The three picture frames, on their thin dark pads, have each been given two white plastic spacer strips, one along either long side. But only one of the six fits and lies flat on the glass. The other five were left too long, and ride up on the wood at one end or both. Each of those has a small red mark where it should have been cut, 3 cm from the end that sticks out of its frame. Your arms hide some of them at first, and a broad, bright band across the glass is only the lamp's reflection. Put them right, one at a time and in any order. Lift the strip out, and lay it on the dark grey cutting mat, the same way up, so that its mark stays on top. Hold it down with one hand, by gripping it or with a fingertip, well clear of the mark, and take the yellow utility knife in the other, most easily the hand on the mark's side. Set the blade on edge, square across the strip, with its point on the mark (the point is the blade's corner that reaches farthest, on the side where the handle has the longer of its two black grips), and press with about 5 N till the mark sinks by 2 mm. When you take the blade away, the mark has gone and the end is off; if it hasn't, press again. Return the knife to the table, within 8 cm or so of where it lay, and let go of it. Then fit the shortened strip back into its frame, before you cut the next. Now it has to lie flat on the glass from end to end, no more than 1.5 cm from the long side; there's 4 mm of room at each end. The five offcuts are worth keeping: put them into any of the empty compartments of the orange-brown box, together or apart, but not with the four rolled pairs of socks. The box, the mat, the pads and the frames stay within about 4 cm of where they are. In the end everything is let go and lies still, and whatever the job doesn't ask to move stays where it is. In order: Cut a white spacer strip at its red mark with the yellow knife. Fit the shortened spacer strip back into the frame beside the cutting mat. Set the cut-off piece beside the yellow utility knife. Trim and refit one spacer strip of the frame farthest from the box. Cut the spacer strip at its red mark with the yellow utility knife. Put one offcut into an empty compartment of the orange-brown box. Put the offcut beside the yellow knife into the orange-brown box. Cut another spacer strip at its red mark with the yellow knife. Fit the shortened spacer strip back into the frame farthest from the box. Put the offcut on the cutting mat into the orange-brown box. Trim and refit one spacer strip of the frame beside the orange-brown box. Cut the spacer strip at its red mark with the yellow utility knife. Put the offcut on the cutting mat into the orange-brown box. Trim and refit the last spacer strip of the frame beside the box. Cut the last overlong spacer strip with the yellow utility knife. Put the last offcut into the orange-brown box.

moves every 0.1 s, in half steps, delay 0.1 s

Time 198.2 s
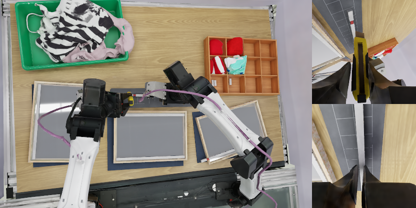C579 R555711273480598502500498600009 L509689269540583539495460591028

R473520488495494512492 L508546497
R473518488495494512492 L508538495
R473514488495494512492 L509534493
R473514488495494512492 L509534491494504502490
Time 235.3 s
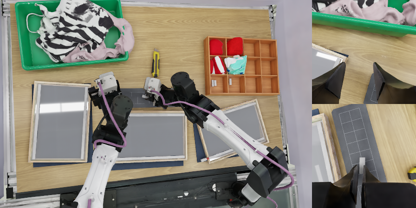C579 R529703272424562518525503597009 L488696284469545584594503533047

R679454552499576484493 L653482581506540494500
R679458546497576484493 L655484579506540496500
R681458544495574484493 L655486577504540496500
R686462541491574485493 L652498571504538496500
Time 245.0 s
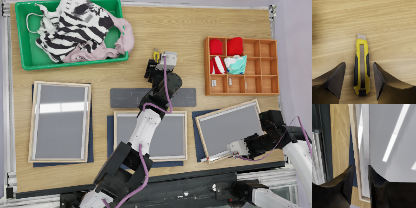C579 R628706219477592469473525593024 L537707308504543590600501495047

R503526516 L508530503
R501528516 L508530503
R501522514 L508524503
R501518514 L508520503
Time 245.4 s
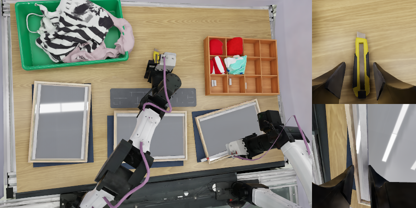C579 R628709219477592469473524593024 L538710308504543590600501495047

R503512514 L508514503
R503510514 L508512503
R501510512 L508512503
R501510512 L506512502
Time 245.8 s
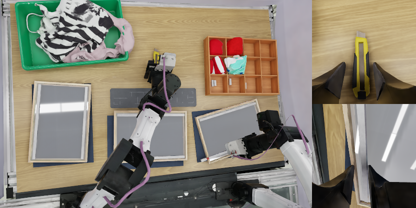C579 R628710220477593470473524593024 L538710308504543590600500495047

R501508510 L506512502
R501506508 L504508502
R502502504
hold
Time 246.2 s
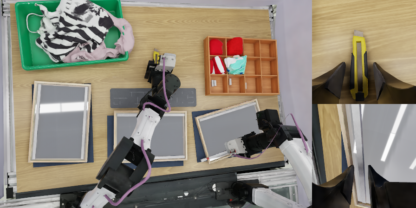C579 R628711221477593471473523593024 L538712308506543590600500494047

hold
hold
hold
R500498500498500500476 L498500500500500502460
R498500500498500500476 L498500500500500502460
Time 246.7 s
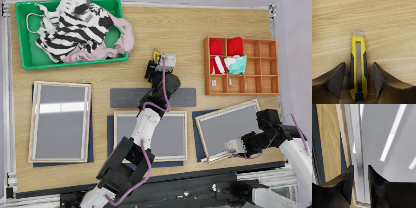C579 R628711221477593471472523593020 L539712308506543590600500493042

R500500500498500500485 L498500500500500500464
R500498500500500500491 L500502500500500500473
R500498500500500500491 L500500500500500500473
R500498500500500500491 L500500500500500500473
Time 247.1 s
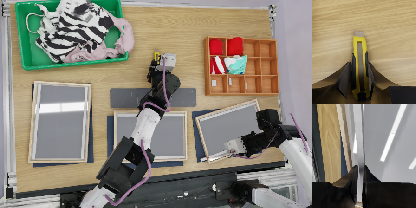C579 R628711221477593471472523593010 L539712308506543590600500493028

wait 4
R500492500 L500494500
R500486500 L500488500
R498470500 L498470500
R498454502 L498452498498498498490
R483436511 L491422491493496489490
R473424516504504500491 L483390483489494483490
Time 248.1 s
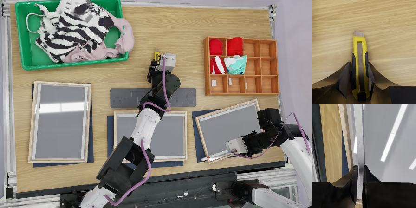C579 R628708222477593470472523593010 L538712308506543590600500493028

R444424528506506500491 L472362474480486467490
R421428535506512502491 L466336470479480450490
R392444549508516505491 L459342461472470434490
R376456560508522507491 L453360451465464423490
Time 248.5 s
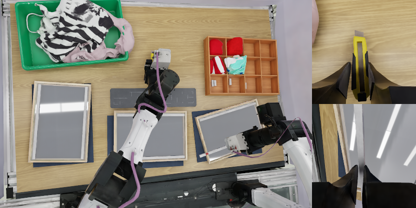C579 R621698229479594475471519594010 L533701303506553584599489500028

R365476571508526507491 L450402436456458417490
R358486579510530507491 L451434428448454412490
R354492590514530507491 L453454423444448410490
R351494596518530507491 L457462421444444410490
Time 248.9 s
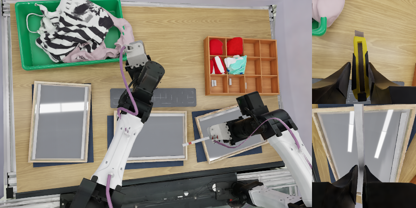C579 R602694238479595479475516596010 L524690297511567574587458525028

R349496600520530507491 L459464419444440412490
R351498600520530507491 L460468415442438414490
R353504600520528507491 L462472415442438416490
R359508601520526505491 L462472417441436418490
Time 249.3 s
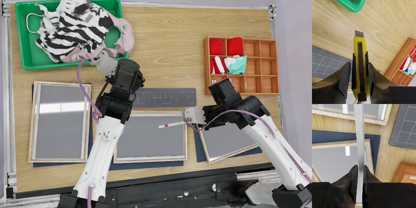C579 R580695252476596487484510598010 L515689289519579559554442561028

R369520595518524505491 L462470417445438424490
R376528588518522505491 L463466419449442428490
R397536573514518505491 L469464426458452441490
R414542562514514505491 L475464432465460450490
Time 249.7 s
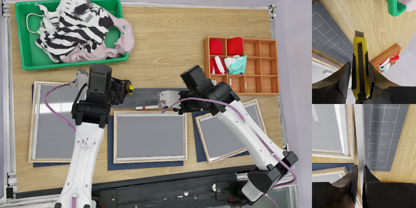C579 R561700265476597494492505600010 L506689279529584545513450586028

R437540548512510505491 L486464445476474464490
R453536537512508507491 L493466453484484473490
R464528530512506507491 L509474462491494483490
R470520526511504509491 L518482467495500488490
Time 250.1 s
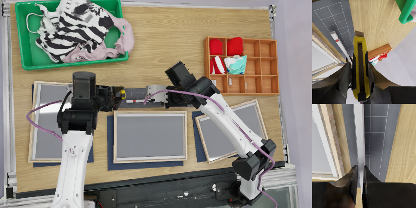C579 R554708269478597495496505600010 L502687274535584540493459591028

R473518520511502509491 L532496468497504492490
R477518516510502507491 L542504471499508492490
R481520511506502504491 L548512473501510492490
R481518509506502504491 L552516477503512492490
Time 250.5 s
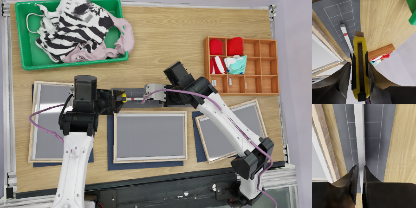C579 R553711271476597497496503600010 L504690271537585537494463593028

R483518509506502504491 L541514485504508494490
R483516507506502504491 L531514490504506494490
R483512507506502504491 L520508495502502494490
R483512507504502504491 L514506497
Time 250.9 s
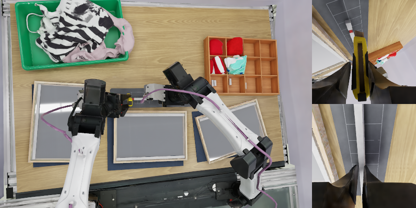C579 R553712271477597497496503600010 L509694268540584536498461592028

R483510507504502504491 L512500497
R483510507504502504491 L512500495
R483508507504502504491 L513500491
R483508507506502504491 L511498491
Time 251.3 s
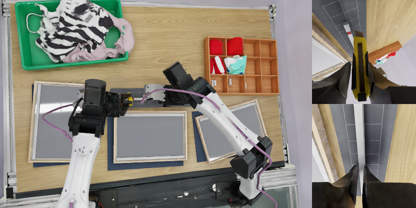C579 R553713271477597497497503600010 L509695269540583538498460591028

R486508505504502504491 L511500489496502496490
R490506503 L511498489496502496490
R490506503 L511500489
R492506503 L509498493
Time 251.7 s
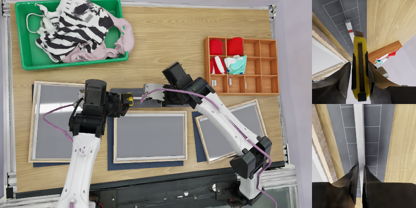C579 R552713271476597498498502600010 L509695269541583538498460592028

R492506503 L504498494
R492506503 L500498496
R492506503 L500498498
R492506503
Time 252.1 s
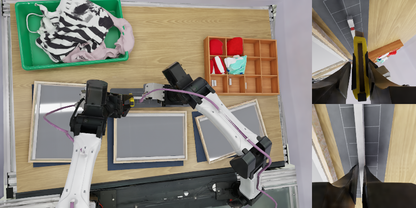C579 R552713271476597498498502600010 L510695268542583537497461592028

R492506503 L504498498
R492504503 L510498499500502500490
R492506503 L510498499
R492506503 L506498500
R492506503 L500502502500500500490
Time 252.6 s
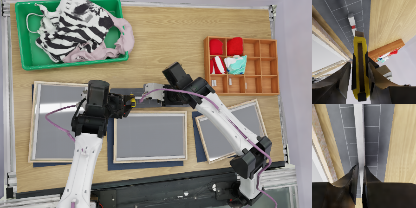C579 R552713271476597498498502600010 L512695268542583536498461592028

R492506503 L498506502498500502490
R492506503 L498510502
R492506503 L498514502496500502490
R492506503 L498512502
R492504503 L498510502
R492506503 L498506502
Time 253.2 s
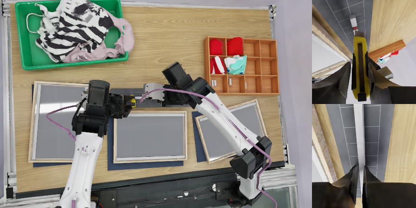C579 R552713271476597498498502600010 L512696267542584535498462593028

R492506503 L498504504
R492504503 L498504504
R492506503 L498504504
R492504503
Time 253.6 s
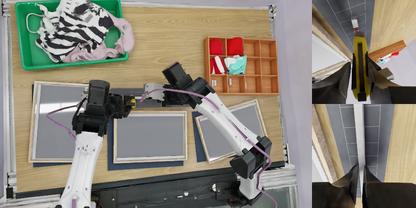C579 R552713271476597498498502600010 L512697267542584534498463593028

R492506503 L498498504
R492504503 L500496504
R492506503 L500496504
R492506503 L500496504
R492506503 L498496504
R492506503 L500496504
R492504503 L500496504
R492506503 L500496504
R492506503 L500496504
R492506503 L500496504
R492504503
